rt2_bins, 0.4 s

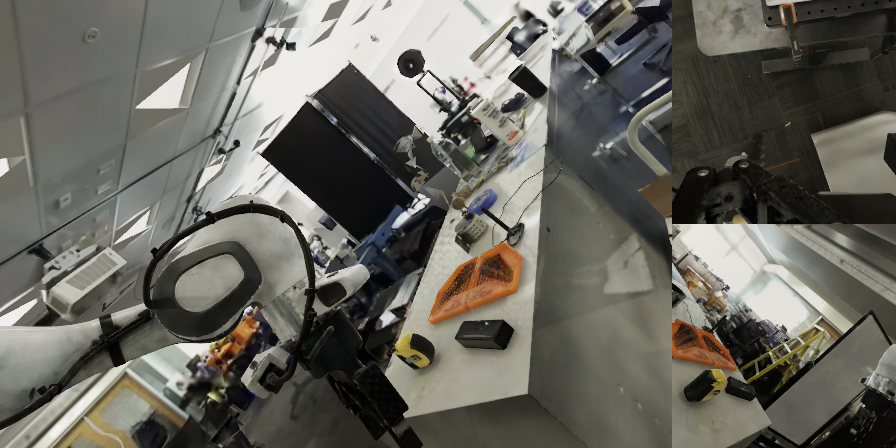R 335 -106 190, -29 -3 -96, 14 99 -7, 88. Camera 232 -531 442, 55 83 -8, 52 -41 -75

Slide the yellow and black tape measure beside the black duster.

0 150 155 121 134 123 169 1
